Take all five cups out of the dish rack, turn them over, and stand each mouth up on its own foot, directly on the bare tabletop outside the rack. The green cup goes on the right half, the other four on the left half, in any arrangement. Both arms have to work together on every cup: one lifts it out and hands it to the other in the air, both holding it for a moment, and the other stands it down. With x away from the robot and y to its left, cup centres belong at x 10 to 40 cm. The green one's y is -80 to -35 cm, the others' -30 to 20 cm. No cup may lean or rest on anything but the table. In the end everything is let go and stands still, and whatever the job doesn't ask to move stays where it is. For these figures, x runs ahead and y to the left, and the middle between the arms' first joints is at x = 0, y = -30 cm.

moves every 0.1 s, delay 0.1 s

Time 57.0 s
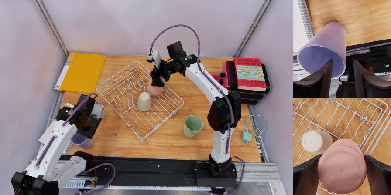C559 R508688395426564522529500596070 L430709326496596527593513467033

R508475492480505511490 L511467505519504492500
R506487492474507513490 L515464507520505490513
R504488493473508516490 L519461509521506489513
R501484493474508517490 L527461515519507487509
R499480493476508519490 L535463521518508485500
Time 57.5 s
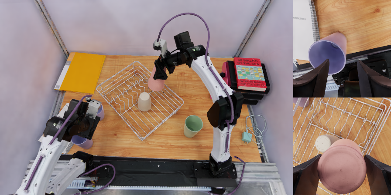C559 R511681395421558518538524589070 L433698328505587549592515464045

R498481494482505515490 L531471520514506486500
R497483496484505515490 L535471524514505485500
R497484498485505515490 L538470526515505485500
R498485500486504515490 L540469526514506485500
R500487499485505515490 L543467529515506484500
